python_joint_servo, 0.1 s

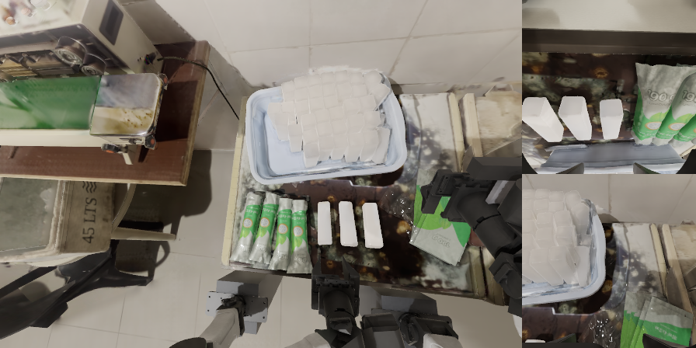R joints -1 72 71 -41 1 0, 335 -259 217, 74 -3 -67, -4 -100 1, 74. L joints -79 92 72 -64 -26 102, 172 -29 132, 45 2 -89, -1 100 2, 55. Camera 237 40 764, 24 19 -95, 4 -98 -18
right.servo_j([-0.016, 1.250, 1.245, -0.724, 0.020, 0.005])
right.gripper.move(0.074)
left.servo_j([-1.372, 1.613, 1.248, -1.126, -0.462, 1.784])
left.gripper.move(0.055)

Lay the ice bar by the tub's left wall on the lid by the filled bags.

left.servo_j([-1.392, 1.612, 1.279, -1.173, -0.491, 1.744])
